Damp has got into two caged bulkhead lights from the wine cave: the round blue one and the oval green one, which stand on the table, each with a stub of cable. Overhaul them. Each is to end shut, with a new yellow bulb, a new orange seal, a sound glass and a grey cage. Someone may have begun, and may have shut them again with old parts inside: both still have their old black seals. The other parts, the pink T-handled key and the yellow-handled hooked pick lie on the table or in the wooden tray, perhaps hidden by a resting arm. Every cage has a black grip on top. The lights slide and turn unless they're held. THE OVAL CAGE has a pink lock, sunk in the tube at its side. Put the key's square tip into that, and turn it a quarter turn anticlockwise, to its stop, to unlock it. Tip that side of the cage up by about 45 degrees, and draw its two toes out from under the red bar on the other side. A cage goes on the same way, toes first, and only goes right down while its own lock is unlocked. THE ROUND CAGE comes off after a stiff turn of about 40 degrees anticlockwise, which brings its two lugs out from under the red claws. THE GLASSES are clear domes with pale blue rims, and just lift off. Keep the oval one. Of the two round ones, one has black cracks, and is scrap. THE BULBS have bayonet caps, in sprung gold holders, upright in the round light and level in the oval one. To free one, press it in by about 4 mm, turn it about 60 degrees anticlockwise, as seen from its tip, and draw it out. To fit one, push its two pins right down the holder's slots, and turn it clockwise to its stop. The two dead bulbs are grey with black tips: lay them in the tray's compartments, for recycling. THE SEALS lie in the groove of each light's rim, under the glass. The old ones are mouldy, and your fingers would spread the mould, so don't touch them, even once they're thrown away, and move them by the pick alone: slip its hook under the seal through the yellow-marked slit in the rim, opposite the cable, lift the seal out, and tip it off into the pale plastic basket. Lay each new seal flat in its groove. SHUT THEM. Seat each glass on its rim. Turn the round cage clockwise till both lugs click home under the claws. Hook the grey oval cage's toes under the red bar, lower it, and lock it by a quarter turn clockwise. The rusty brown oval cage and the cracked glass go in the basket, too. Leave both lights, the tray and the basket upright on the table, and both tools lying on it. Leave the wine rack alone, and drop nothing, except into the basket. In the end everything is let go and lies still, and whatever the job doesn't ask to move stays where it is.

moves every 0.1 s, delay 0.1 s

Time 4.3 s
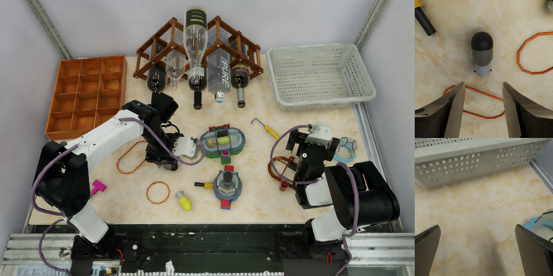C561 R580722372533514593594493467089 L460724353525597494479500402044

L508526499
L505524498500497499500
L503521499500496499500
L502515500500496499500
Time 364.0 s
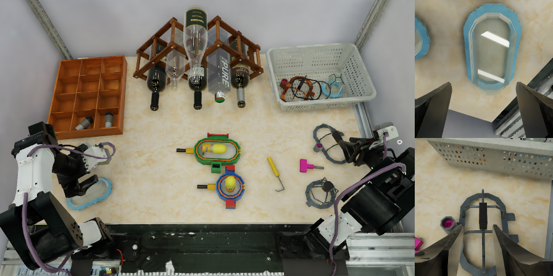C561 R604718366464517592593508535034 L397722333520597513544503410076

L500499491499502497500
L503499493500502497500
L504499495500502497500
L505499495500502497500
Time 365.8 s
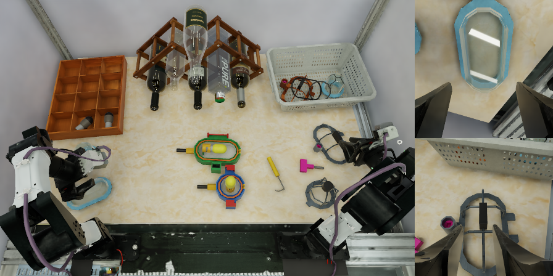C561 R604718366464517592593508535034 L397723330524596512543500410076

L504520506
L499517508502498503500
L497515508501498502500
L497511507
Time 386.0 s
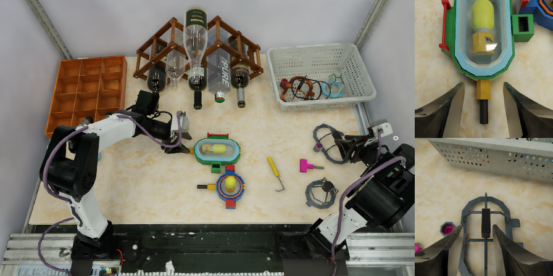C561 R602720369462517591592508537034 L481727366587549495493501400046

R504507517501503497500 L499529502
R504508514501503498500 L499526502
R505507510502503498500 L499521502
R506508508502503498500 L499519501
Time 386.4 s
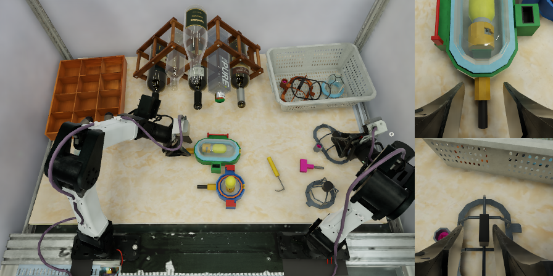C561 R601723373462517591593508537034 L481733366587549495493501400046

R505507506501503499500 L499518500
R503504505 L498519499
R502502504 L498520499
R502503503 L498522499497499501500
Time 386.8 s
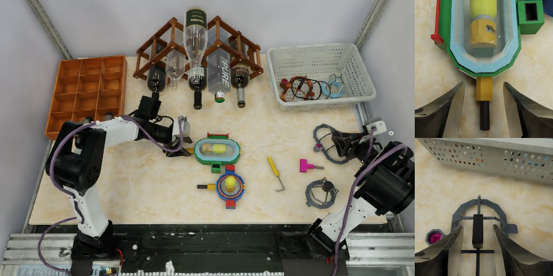C561 R602724374464516592593506536034 L481734367587549495493502400046

R501504502 L498523499497499501500
R501504502 L498520499497499501500
R501503501 L498516499
R501502501 L499513499
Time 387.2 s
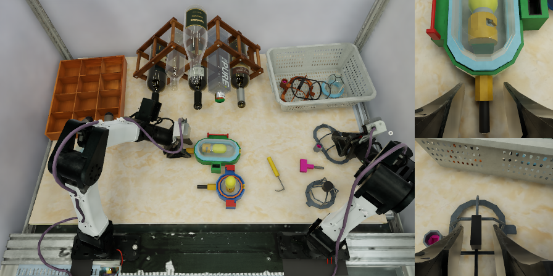C561 R603725374465516592594506535034 L481737367587549495493502400046

L499513498
L499513498497499501460
L498513498497499501460
L498512497497499501467
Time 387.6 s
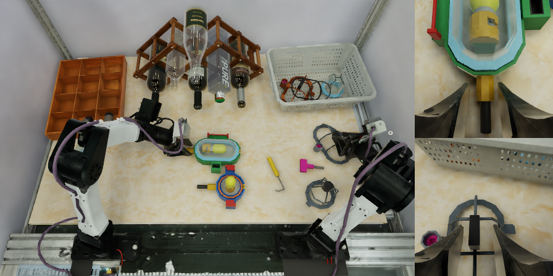C561 R603725375465517592594506534034 L481737367587549495493502400026

L498510498498499502481
L498510498498499503481
L498510499498499503481
L497510499498499503490
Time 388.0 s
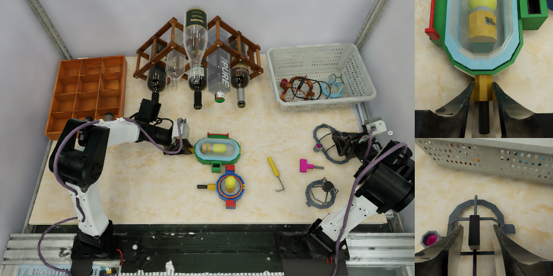C561 R603725375465517592594506534034 L481737367588547495493501400020

L497510499498499504490
L497510499499499504490
L497510499499499504490
L497510499499499504490
L497510499498499504490
L497510499498498504490
L497510500499499504490
R499500499500499500467 L498506502499502503490
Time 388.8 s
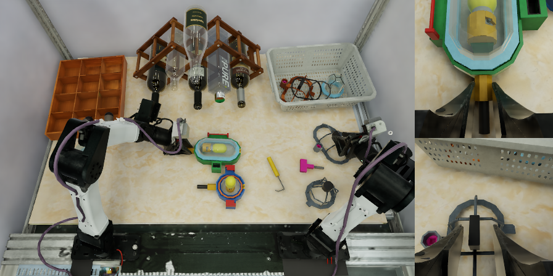C561 R603725375465517592594506534034 L481737367588547495493501400020

R499500499500499500467 L499501504500506501490
R499500499500499500479 L500500506500509501490
R499501499500500500490 L501499507500512501490
R499501499500500500490 L500501505501510501490
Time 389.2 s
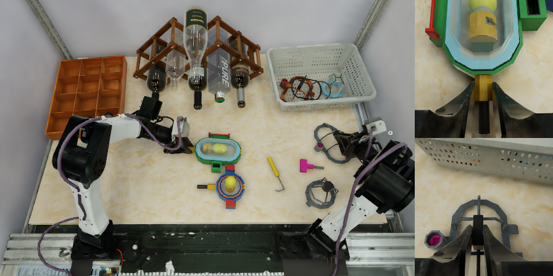C561 R603725375465516592594506534012 L482737368588546489488500401020

R499500499500500500490 L498504503501507501490
R499500499 L497504499501504502490
R499501499 L497504499501503502490
R499492499 L497504499501502503490
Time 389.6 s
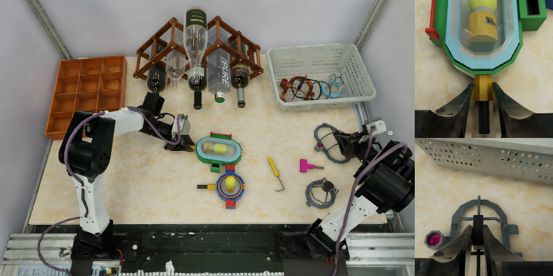C561 R603725375465516592594506534012 L482737369588545484482500402020

R499484499 L496504499501501503490
R493471500498498501490 L496504499501501503490
R488458501498496501490 L496504499501501503490
R489459503499496500490 L496504499
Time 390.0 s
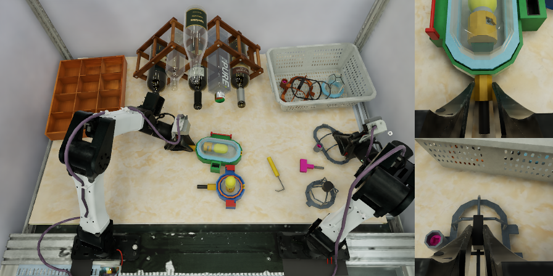C561 R601723374464518592593510534012 L482737369588545484481501402020

R480466507498493501490 L496504500
R470479506495490504490 L497504500
R461486506492488506490 L497503501
R458483506493487505490 L497504501
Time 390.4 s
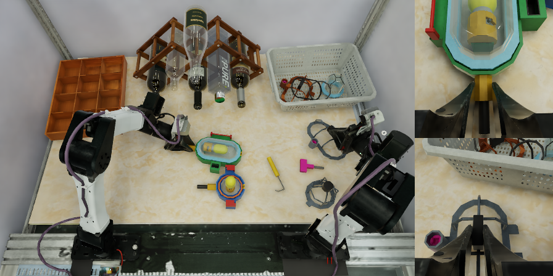C561 R593716374457520588590515541012 L482737369588545483481501402020

R460479507494487504490 L497503501
R461478507495488504490 L498503501
R461478507494488504490 L498503501
R460478507494488505490 L498503501
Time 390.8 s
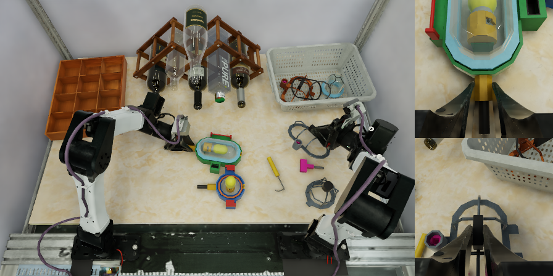C561 R578715375442525578581526552012 L482737369588545483480501402020

R461477508494489505490 L498503501
R460477508494489506490 L498503501
R460477508493489506490 L498503501
R461477508493489506490 L498503501
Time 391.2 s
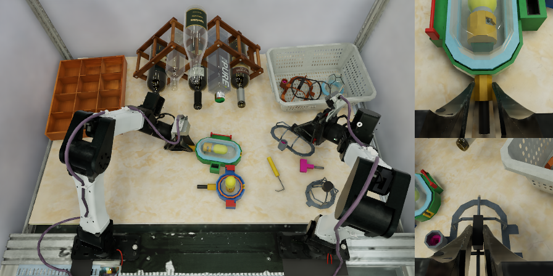C561 R564712375430527566571534561012 L482737369588545483480501402020

R460478509492489507490 L498503501
R459481509491489508490 L498503501
R459484508490490508490 L498503501
R458483508490489508490 L498503501
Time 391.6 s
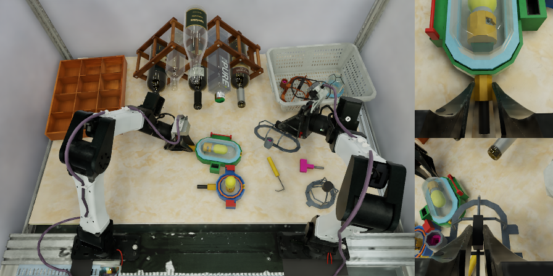C561 R550709376420527554560543567012 L482737369588545483480501402020

R458480509490489508490 L498503501
R459479510491489508490 L498503501
R457479509491489509490 L498503501
R456479507491488509490 L498503501
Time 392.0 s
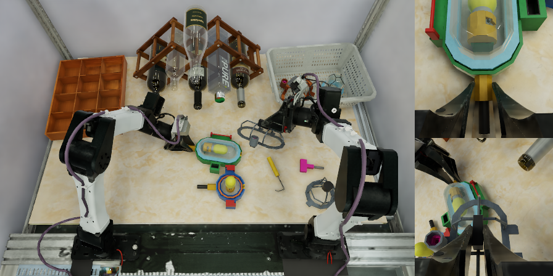C561 R537707378413527541549554569012 L482737369588545483480501402020

R456478507491487510490 L498503501
R455475508493486510490 L498503501
R454473507493486511490 L498503501
R455473506493486511490 L498503501
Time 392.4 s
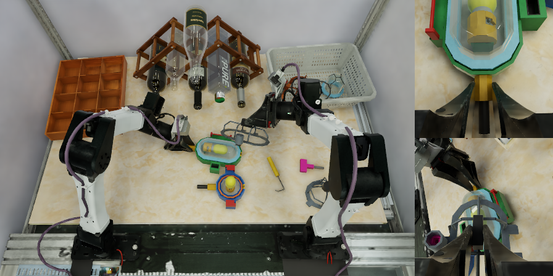C561 R523706379407525527537565567012 L482737369588545483480501402020

R453472506494486511490 L498503501
R455472507494486511490 L498503501
R459473507495487511490 L498503501
R472475506497490509490 L498503501
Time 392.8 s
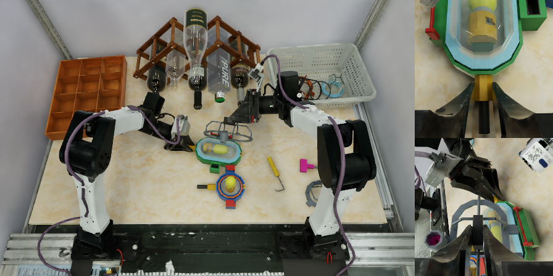C561 R509704380403520513524573564012 L482737369588545483480501402020

R483485506498493508490 L498503501
R490491507498495507490 L498503501
R492495508499495506490 L498503501
R494497508500496505490 L498503501
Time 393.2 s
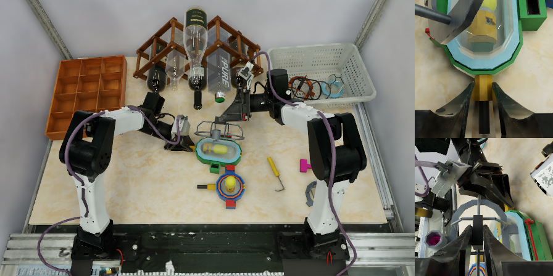C561 R504705380402516506517579559012 L482737369588545483480501402020

R495494507501496505490 L498503501
R495491506503497505490 L498503501
R496490506503497505490 L498503501
R497492506503497504490 L498503501
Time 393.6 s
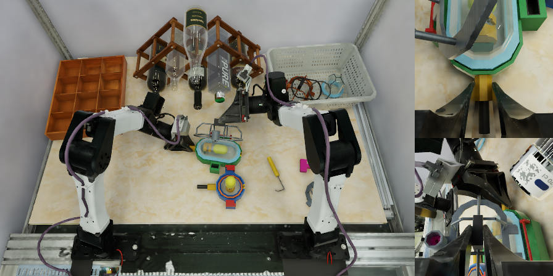C561 R503709381401515505516581556012 L482737369588545483480501402020

R497495504502497504490 L498503501
R498495504502497503490 L498503501
R498492504503497503490 L498503501
R498490503503497503490 L498503501
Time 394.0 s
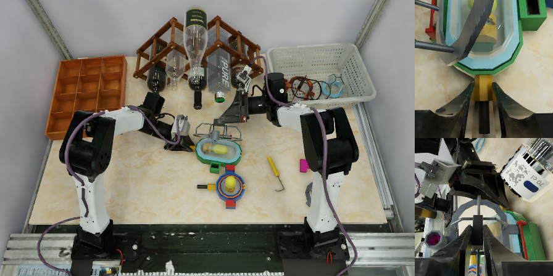C561 R503710382401514505515582556012 L482737369588545483480501402020

R498488503503497503490 L498503501
R498488503503497503490 L498503501
R498488503503497503490 L498503501
R498489503503498503490 L498503501
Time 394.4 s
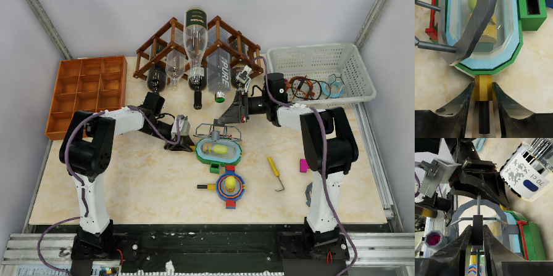C561 R503710382401514504514582556012 L482737369588545483480501402020

R499491503503499502490 L498503501
R499494502 L498503501
R500497501 L498503501
R500498501 L498503501
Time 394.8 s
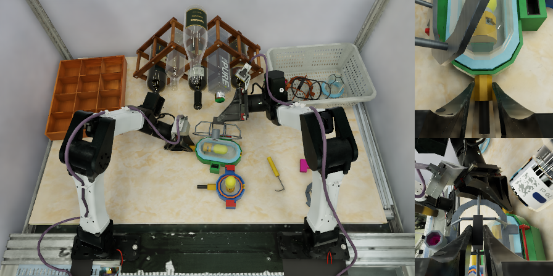C561 R502708382401512503511581558012 L482737369588545483480501402020

L498503501
L498503501
L498503501
R501502498 L498503501
R503504495499502500490 L498503501
R504506494 L498503501
R505509491499503501490 L498503501
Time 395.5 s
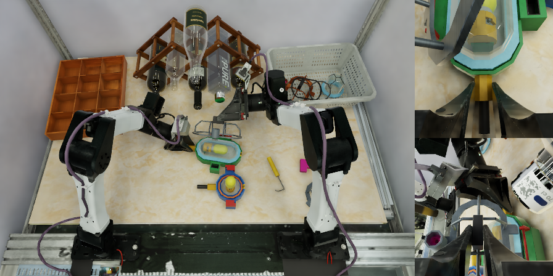C561 R502708382401511503511580558012 L482737369588545483480501402020

R505507492499503501490 L498503501
R504506495 L498503501
R503504498 L498503501
R503506500 L498503501
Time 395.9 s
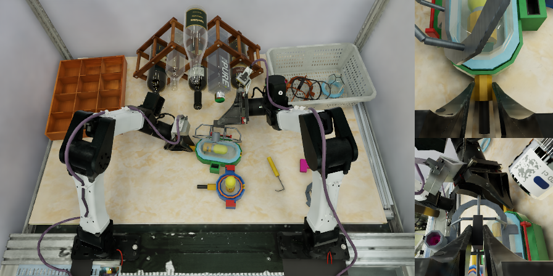C561 R502710381401510503510581557012 L482737369588545483480501402020

R503510499 L498503501
R503511498 L498503501
R503512497497502499490 L498503501
R503512497496502499490 L498503501
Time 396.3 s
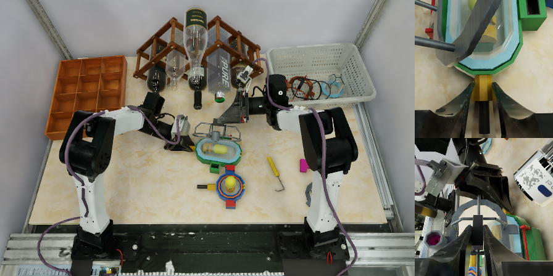C561 R502709381400509504509579560012 L482737369588545483480501402020

R503512497496502499490 L498503501
R503513497496502498490 L498503501
R503513497496502498490 L498503501
R503512497497501498490 L498503501
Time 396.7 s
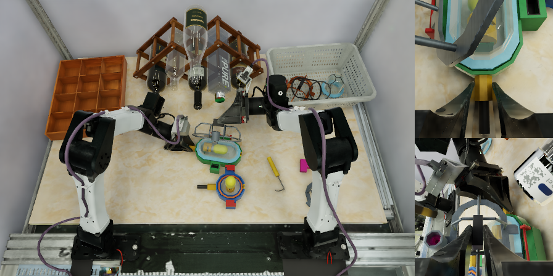C561 R502709381400509504509580559012 L482737369588545483480501402020

R502509499497501499490 L498503501
R502505501 L498503501
R502503501 L498503501
R501501501 L498503501
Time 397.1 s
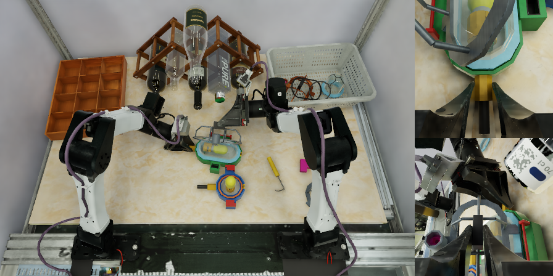C561 R503712380401510504510582557012 L482737369588545483480501402020

L498503501
L498503501
L498503501
L498503501
R503500501502501500490 L498503501
R506499501503502500490 L498503501
R506499501503502500490 L498503501
R503497500503501501490 L498503501
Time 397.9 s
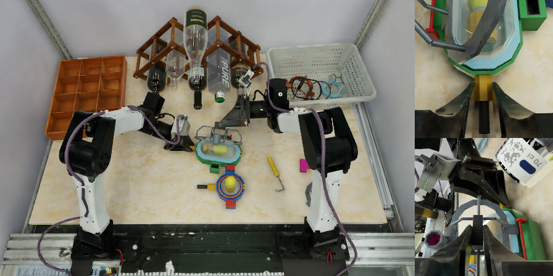C561 R504713380401510506512582556012 L482737369588545483480501402020

R500494499504500501490 L498503501
R498493499504499501490 L498503501
R498493499503499501490 L498503501
R498493499503499501490 L498503501
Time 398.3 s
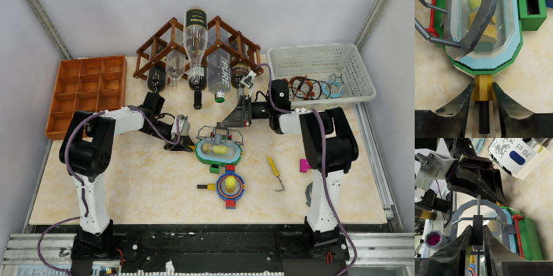C561 R505714381401511507513582556012 L482737369587545483480501402020

R498493499503499501490 L498503501
R498493499503499501490 L498503501
R499493499 L498503501
R499494500 L498503501
R500494500 L498503501
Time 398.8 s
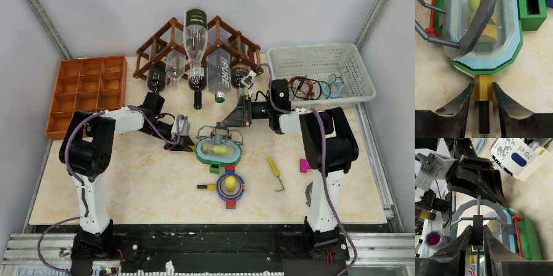C561 R505713381401510507512581557012 L482737369587545483480501402020

R500494499 L498503501
R500495499 L498503501
R500495499 L498503501
R500496499 L498503501
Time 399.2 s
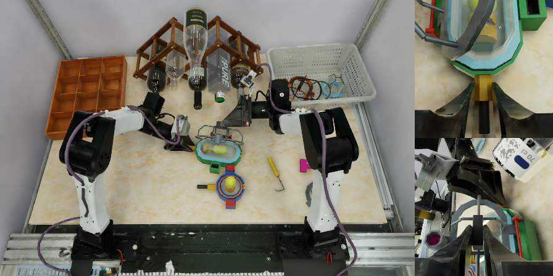C561 R505713381401510507512580558012 L482737369587545483480501402020

L498503501
L498503501
L498503501
L498503501
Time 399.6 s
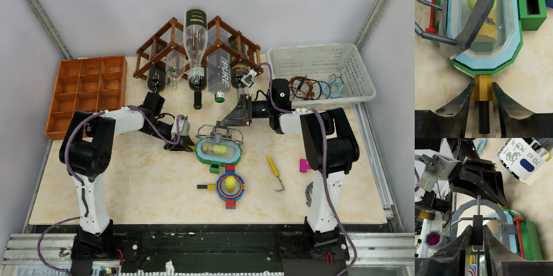C561 R505712381401510507512580559012 L482737369587545483480501402020

L498503501
R498500500499499500490 L498503501
R495501499498499499490 L498503501
R496501500 L498503501
R496500500 L498503501
R497500500 L498503501
R497499501 L498503501
R497499502 L498503501
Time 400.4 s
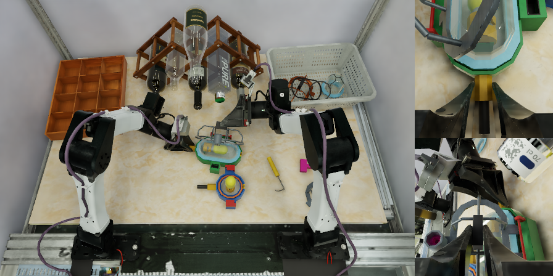C561 R505712380401510507512581557012 L482737369587545483480501402020

R497499502 L498503501
R497499502 L498503501
R498499503 L498503501
R499499503 L498503501
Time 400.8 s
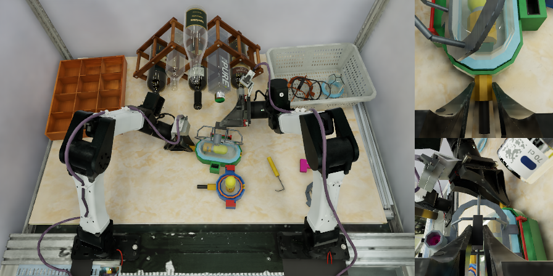C561 R504712380401510506512582556012 L482737369587545483480501402020

R500500502 L498503501
L498503501
L498503501
L498503501
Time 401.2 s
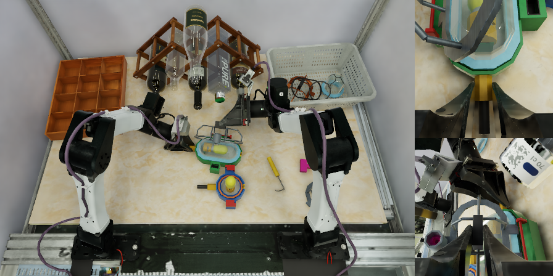C561 R504712380401510506512581557012 L482737369587545483480501402020

L498503501
L498503501
L498503501
R500503502 L498503501
R500505503 L498503501
R500506503502500500490 L498503501
R500507503505500499490 L498503501
R499508501509500498490 L498503501
R499508498513500497490 L498503501
R498507494516501496490 L498503501
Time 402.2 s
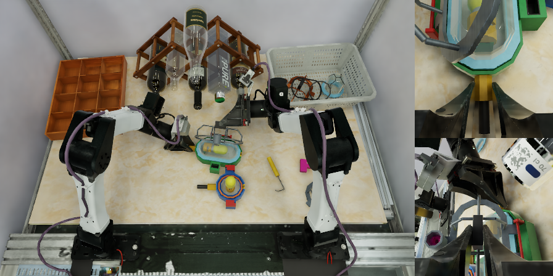C561 R504712381401511506512578562012 L482737369587545483480501402020

R498506491517501496490 L498503501
R499505488518501496490 L498503501
R498504488517501496490 L499503501
R499505490514501497490 L498503501
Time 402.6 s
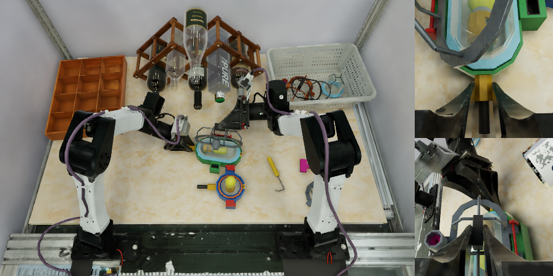C561 R503713379401513508514567573012 L482737369587545483480501402020

R499505491513501497490 L498503501
R499506490514501497490 L498503501
R499506491513501497490 L499503501
R500504493510501498490 L499503501
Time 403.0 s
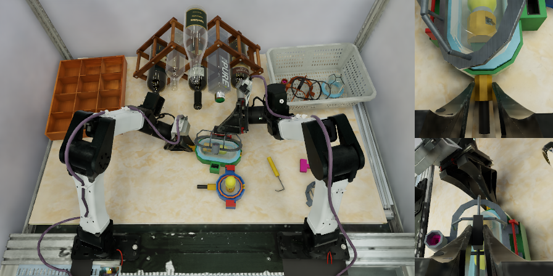C561 R503714376402515509516557580012 L482737369587545483480501402020

R500503497507501499490 L498503501
R501503499504501499490 L498503501
R501503498 L498503501
R501503498 L499503501
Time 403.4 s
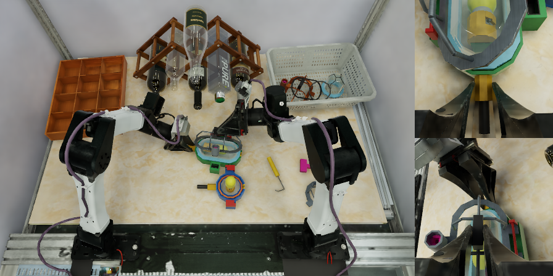C561 R502714375402516510517552584012 L482737369587545483480501402020

R501503497 L498503501
R500502498 L499503501
L498503501
L498503501
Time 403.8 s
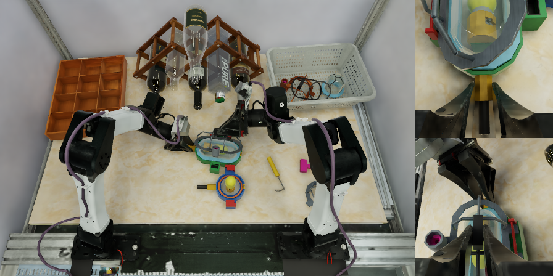C561 R503714375402516511517550585012 L482737369587545483480501402020

L498503501
L498503501
R500502497503500500490 L499503501
R500503494508501499490 L498503501
R499504492511501498490 L499503501
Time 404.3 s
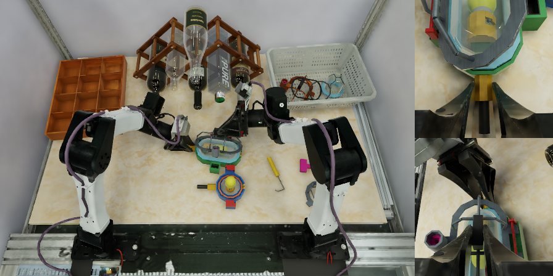C561 R503714375402515511517549585012 L482737369587545483480501402020

R499505491513501498490 L498503501
R499505493514501498490 L498503501
R499506494515501498490 L498503501
R499505495514501497490 L498503501
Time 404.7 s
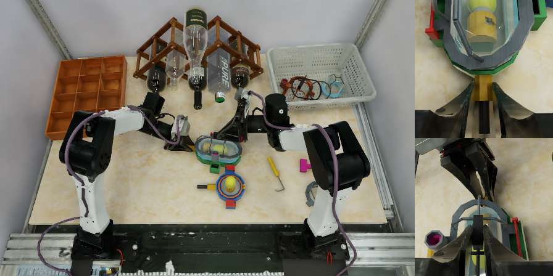C561 R502715371402515513518538591012 L482737369587545483480501402020

R499505496513501497490 L498503501
R499505496512501497490 L499503501
R500506496512501497490 L499503501
R500506496512501497490 L498503501
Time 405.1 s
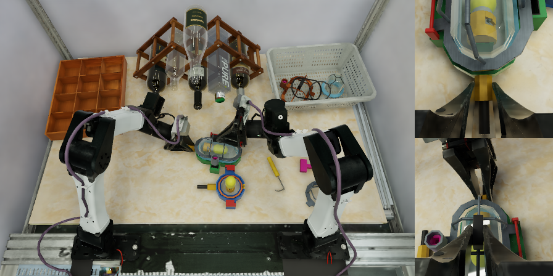C561 R502716369403516516520525595012 L482737369587545483480501402020

R500506496512501497490 L498503501
R500505498508501498490 L498503501
R500504500505500499490 L498503501
R501504502 L499503501
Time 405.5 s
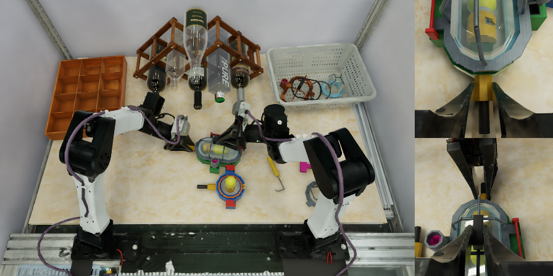C561 R501717367403516518520514597012 L482737369587545483480501402020

R501503502 L499503501
R501503502 L499503501
R501503502 L498503501
R501503502 L498503501
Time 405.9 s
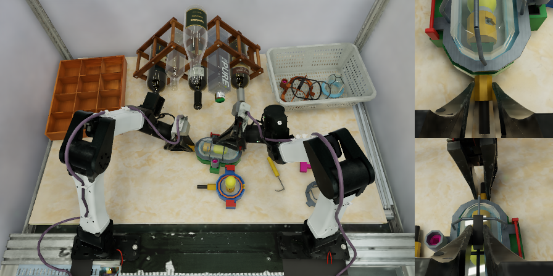C561 R501717367403517518520513597012 L482737369587545483480501402020

R501503502 L498503500
R500503502 L499503501
R500503501 L498503501
R500503501 L498503501
